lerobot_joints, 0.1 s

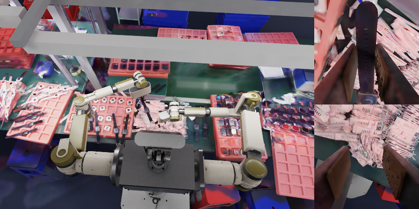R joints -14 79 -104 -111 -88 -112, 376 -49 195, 11 6 -99, 42 -91 -1, 38. L joints 12 78 -68 -82 82 -83, 557 153 146, -2 -4 -100, 46 -89 2, 19. Camera -128 2 1357, 47 2 -88, 7 -100 1
{"right_j1.pos": -14.4, "right_j2.pos": 79.0, "right_j3.pos": -104.4, "right_j4.pos": -110.6, "right_j5.pos": -87.9, "right_j6.pos": -111.6, "right_grip.pos": 45, "left_j1.pos": 12.5, "left_j2.pos": 77.8, "left_j3.pos": -68.0, "left_j4.pos": -81.9, "left_j5.pos": 82.0, "left_j6.pos": -83.5, "left_grip.pos": 22}

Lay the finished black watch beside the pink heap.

{"right_j1.pos": -14.4, "right_j2.pos": 79.0, "right_j3.pos": -104.4, "right_j4.pos": -110.6, "right_j5.pos": -87.9, "right_j6.pos": -111.6, "right_grip.pos": 46, "left_j1.pos": 10.9, "left_j2.pos": 88.8, "left_j3.pos": -66.1, "left_j4.pos": -81.6, "left_j5.pos": 85.4, "left_j6.pos": -92.4, "left_grip.pos": 16}
